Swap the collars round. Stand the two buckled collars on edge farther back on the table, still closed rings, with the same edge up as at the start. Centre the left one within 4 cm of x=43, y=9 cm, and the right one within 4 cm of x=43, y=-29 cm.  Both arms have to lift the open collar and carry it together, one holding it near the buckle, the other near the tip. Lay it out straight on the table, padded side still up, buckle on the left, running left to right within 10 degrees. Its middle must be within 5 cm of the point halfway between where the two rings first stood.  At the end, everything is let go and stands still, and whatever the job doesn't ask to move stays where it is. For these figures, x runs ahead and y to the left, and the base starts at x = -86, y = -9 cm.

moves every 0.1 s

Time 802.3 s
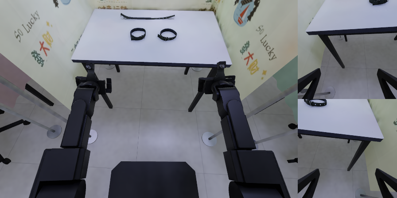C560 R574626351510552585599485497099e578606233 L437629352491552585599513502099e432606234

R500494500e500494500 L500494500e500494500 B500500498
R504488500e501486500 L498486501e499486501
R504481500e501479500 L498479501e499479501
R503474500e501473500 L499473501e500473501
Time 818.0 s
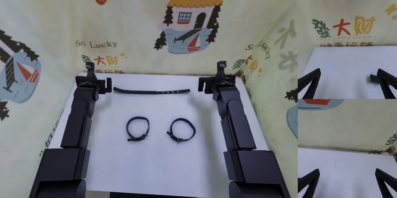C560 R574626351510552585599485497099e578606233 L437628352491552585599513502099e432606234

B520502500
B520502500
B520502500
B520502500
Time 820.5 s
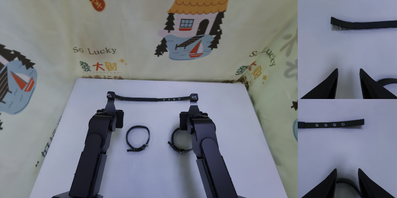C560 R542639307504583556600495499037e561607206 L461640310499583555600506493038e443607208

R462509453489499504500 L532507456490502497500
R462509455489500504500 L530506458490502497500e506494477
R470505466492500504500e496495487 L524504467492501497500e501495484
R476504473494500503500e506497493 L519502476495502498500
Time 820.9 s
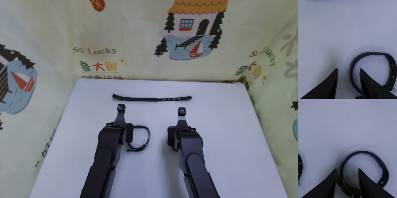C560 R528643290500591542600500499037e554605196 L473644294503591542600501491038e447605199

R488501487498498501500 L509500487
R498501492 L504499493
R502500495 L503497498
R502500496 L503497498
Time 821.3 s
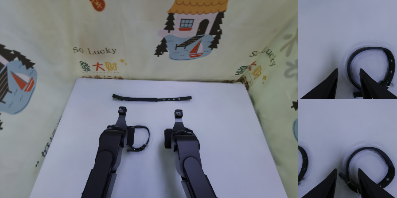C560 R526644288499591541600501500037e556605196 L473644292504591541600500491038e447605197

R502500496 L503497498
R502500496 L503497498
R501500497 L502498498
L502499499
hold
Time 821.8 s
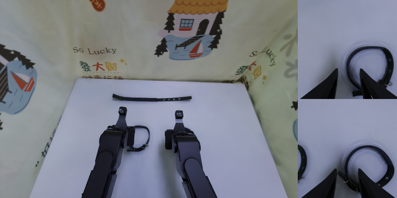C560 R526644287500591541600500500037e556605196 L474644291504591541600500491038e447605197

hold
hold
hold
R500505502500507500500 L498505498500501500500
R500512504500513500500 L497511496500503500500
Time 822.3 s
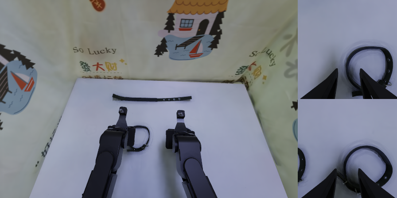C560 R527644288502591542600501494037e556605196 L475644291505591541600499490038e447605197

R495518503498516500500e483502510 L496518494499503501500
R494514500497510500500e496503513 L495516495498502501500e489498501
R492511506499506500500 L493518494497502502500e487498501
R500505509501506499500 L493513496498502502500
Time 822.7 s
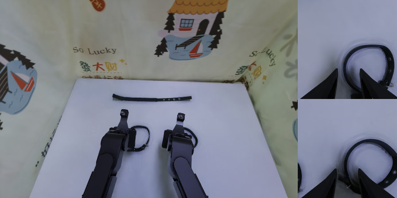C560 R527649287508592539598500479037e553605198 L475648290506591541599499488038e446604196

R499509506500504499500e505503515 L494516496498502502500
R495508506501503500500e510504516 L495516498
R495509508 L494517497
R501509506500501499500 L494515497
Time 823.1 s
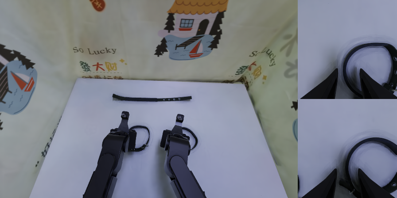C560 R526653287509591539597501475037e555606201 L475651290506591541599499487038e445604196

R501507504 L494513498
R500506506e510503514 L494513498e488499505
R500507507e513503517 L493513499e488499506
R501506509502498498500 L493512500
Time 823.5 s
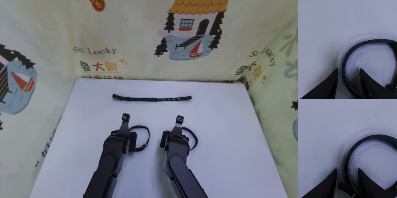C560 R526655287510592539596501473037e557607203 L475655289507591541599499487038e444604197

R500503506500499499494 L494509500499501501494
R498501504500499500494 L494506501499501501494
R499499506501500499488 L493504502499500501488
R500500505500500499488 L493504502499500502488
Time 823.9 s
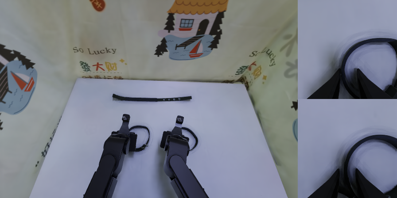C560 R526656287510592539596501473028e558607204 L475655289507591540599498487028e444604197

R499500505500500499488 L493504502499500502488
R499498505501500500488 L494504502500501501489
R498498503501500500490 L494502503500501501490
R500498502500500500493 L495501502499500501493
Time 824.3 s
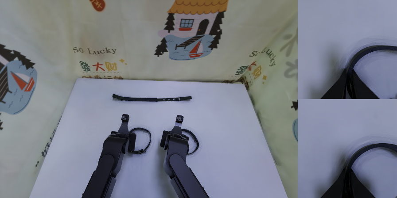C560 R526657288510592539596501473007e558607205 L474656289507591540599499486008e442604197

R499499501500500500495 L498500501500500501495
R500498502501500500495 L499500501500500500495
R499500500500500500495 L499501500500500500495
R500499500500500500504 L499501500500500500504
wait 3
R500490500 L499492499
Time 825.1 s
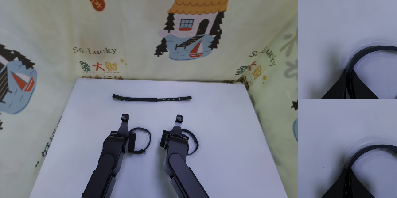C560 R526657288510592539596501473007e558607205 L474656289506591540599499486007e442604198

R500481501 L499482500
R499473512 L495472511
R497470523e506503526 L492464523503500500500
R497477535503500500500e506504537 L488470537505499499500
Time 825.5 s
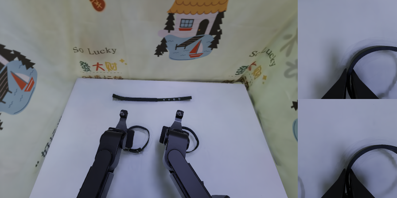C560 R525651290509593535596501472007e558608208 L473652290505593536599500485007e441605200

R498484539504499499500 L485478542505499499500
R502495529 L484488535
R501503525 L484496533
R500504527e503499531 L484500531
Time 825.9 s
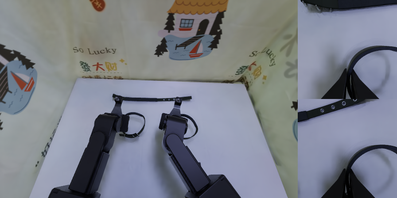C560 R525647305511591539596500473007e558609222 L467647306507592540599499485007e438607213

R498501525e503499531 L486499527
R497504522 L488502522
R499511515 L492506516
R500513512 L492507514
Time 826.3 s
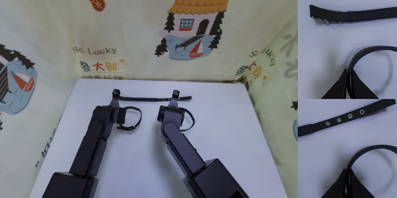C560 R524648312510591540596501474007e558609231 L463649313506592539599500485007e436607220

R501506508 L495502510
R500506504e506498510 L498503505
R498509500e507498508 L500506502
R500509501 L500507501
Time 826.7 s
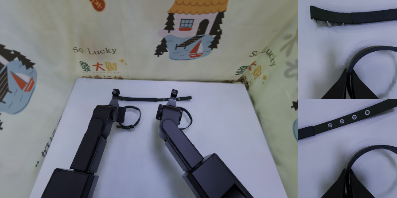C560 R522651315509591540596502473007e559609234 L462652316505592539599500486007e435607222

R505510500 L500505501
R504510499 L501504502
R504507499 L501501502
R503505499 L501500501
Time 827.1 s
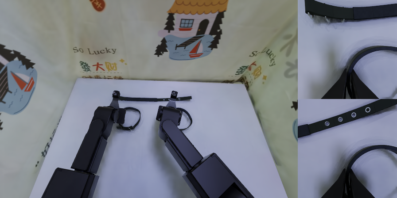C560 R523653315510591540596501473007e559609235 L462655316505592538599500486007e435607222

R502505499e508498505 L502499502
R502506499e509498506 L502500502
R505504501 L502500501
R504503500500500499532 L502498502501500499532
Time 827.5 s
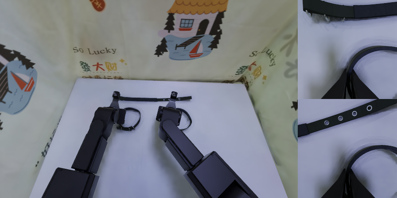C560 R523654315510591540596501473011e561608236 L461656315505592538599500486011e435607222

R503502499499499500532 L502497502501500499532
R503502498499499500522 L502496502501500499523
R504501499 L502496502501499499505
R503501499 L502496502
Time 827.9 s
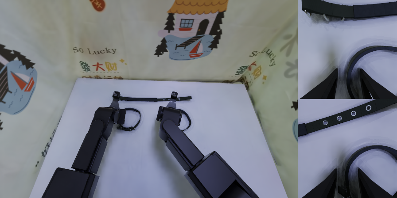C560 R523655315510591539596501473037e561608236 L462656315505592538599500486038e435607222

L502496502
L502496502
L502496502
L502497501
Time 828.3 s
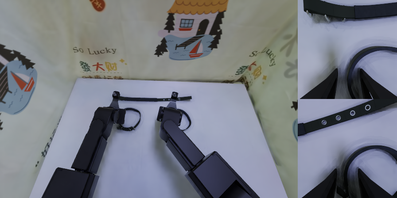C560 R524655315510591539596501474037e562608236 L461656316505592539599500486038e435607222

L501498501
L500498501
L500498500
L500498500
L500498500
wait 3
R500487500500500500505 L500487500
R500475500500500500505 L500475500
R502467507501488497500 L501470504500510502500
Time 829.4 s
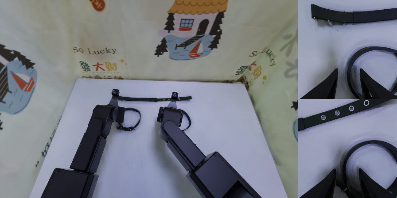C560 R524654312510593535597500474041e562608236 L461652316505592538599500486038e435607222

R502466511500476496500 L502473506499520505500
R513473518500471493500 L496481515499524509500
R515480521499471493500 L497487520498524509500
R515487521498470494500 L500496518497525509500
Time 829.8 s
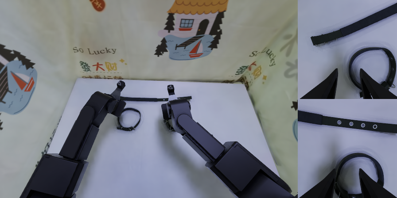C560 R526646316503594533599492513041e578604245 L463642320511593535590506457038e426604232

R515490521498470494500 L497504513495525510500
R519492521498471492500 L494509509494524510500
R517494521497471492500 L494508511494523510500
R518496521496471492500 L494508512494523510500
